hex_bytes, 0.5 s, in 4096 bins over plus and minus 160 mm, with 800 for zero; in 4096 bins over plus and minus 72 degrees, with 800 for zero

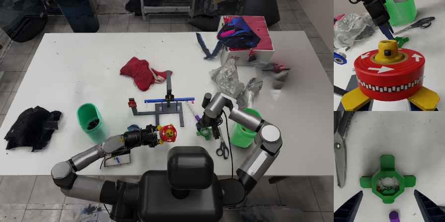R 226 1104 529, -1 100 0, -97 0 -25, 83. L -19 1033 461, 89 34 30, 15 41 -90, 44. Camera 1157, -1 86 51, 100 1 0

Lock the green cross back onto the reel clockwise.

7EF7FC92E80080080036D800800800800800800CE4
